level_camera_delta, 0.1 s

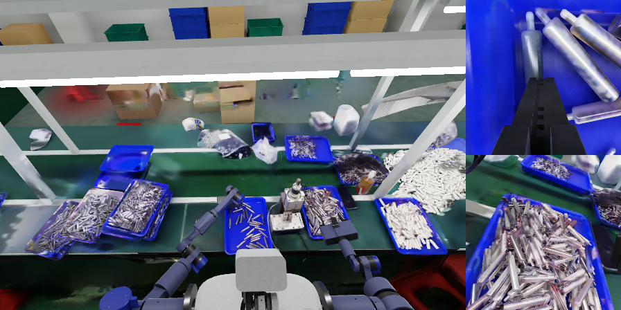R 476 1116 552, 1 36 93, 95 -28 10, 82. L -57 1275 705, -1 99 17, 100 0 8, 0. Camera 1310, -2 74 67, 100 3 0

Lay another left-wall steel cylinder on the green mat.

R500500500500500500500 L505499500500500499500
